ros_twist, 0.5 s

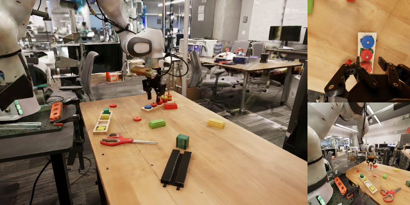R 589 43 45, 0 1 -100, -54 84 1, 52. Camera 329 -934 389, 24 91 -34, 97 -26 0

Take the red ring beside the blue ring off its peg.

twist: {linear: {x: 0.000, y: 0.000, z: -0.027}, angular: {x: 0.00, y: 0.00, z: 0.00}}
gripper: {position: 0.052}
